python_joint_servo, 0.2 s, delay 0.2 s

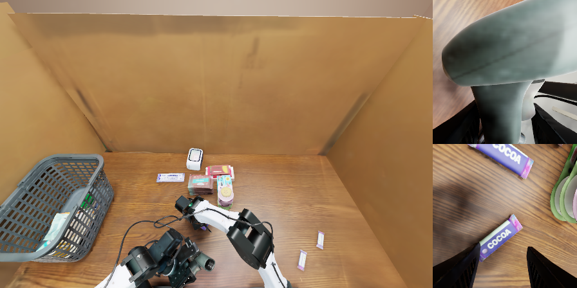R joints 53 120 87 -57 20 27, 291 33 54, 30 -19 -94, 37 -88 29, 50. L joints -42 43 29 -52 27 0, 71 77 118, -4 -57 -82, -73 -55 41, 49. Camera -45 -14 913, 71 0 -71, 1 -100 1
right.servo_j([0.918, 2.101, 1.525, -0.997, 0.354, 0.464])
right.gripper.move(0.050)
left.servo_j([-0.733, 0.751, 0.500, -0.912, 0.467, 0.007])
left.gripper.move(0.049)

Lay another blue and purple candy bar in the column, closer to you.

right.servo_j([0.878, 2.084, 1.561, -1.038, 0.264, -0.464])
left.gripper.move(0.043)
